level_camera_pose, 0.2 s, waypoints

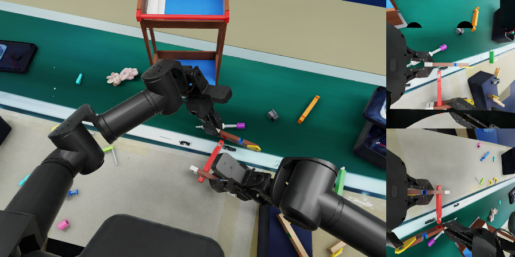R 70 811 174, -43 87 24, 49 0 87, 14. L 82 836 350, 40 87 -28, -51 -4 -86, 14. Camera 881, 0 92 39, 100 0 0
R518703294457587524549500587014 L520709337540587472449496414014

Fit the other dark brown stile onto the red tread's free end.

R518703294457587524549500587000 L520709335540587472449495414000
